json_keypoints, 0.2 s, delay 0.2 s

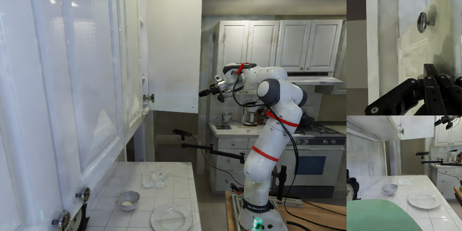R 327 -471 585, 93 7 -37, -7 100 0, 1. Camera 261 850 758, 17 -96 -23, -99 -17 0
{"arm": {"points": [215.7, -478.7, 630.2, 327.6, -481.5, 585.6, 326.1, -460.2, 585.4]}}

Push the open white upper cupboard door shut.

{"arm": {"points": [251.6, -352.7, 628.8, 361.9, -353.5, 580.1, 359.9, -331.6, 580.2]}}
